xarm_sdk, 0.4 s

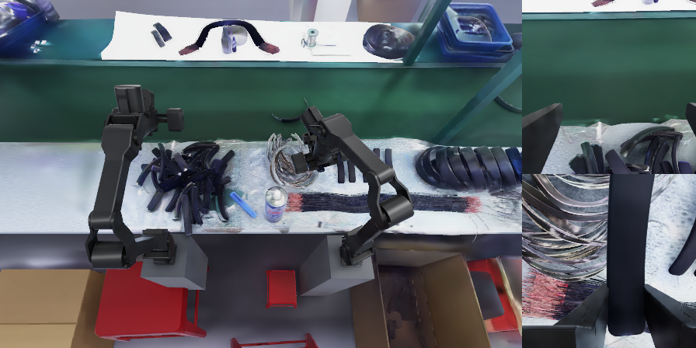R 270 -200 125, 8 -9 -99, 26 -96 10, 21. L 355 308 279, 78 1 -63, 1 -100 -1, 86. Camera -190 6 963, 46 -1 -89, 1 -100 2
right.set_servo_cartesian([269.7, -199.6, 124.7, 174.0, -3.3, 15.3])
right.set_gripper_position(206)
left.set_servo_cartesian([354.7, 307.5, 278.8, -179.4, -51.0, -0.1])
left.set_gripper_position(850)

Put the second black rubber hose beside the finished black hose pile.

right.set_servo_cartesian([277.8, -321.6, 110.7, 176.3, -3.5, 10.3])
right.set_gripper_position(167)
left.set_servo_cartesian([354.7, 307.5, 278.9, -179.4, -51.1, -0.2])
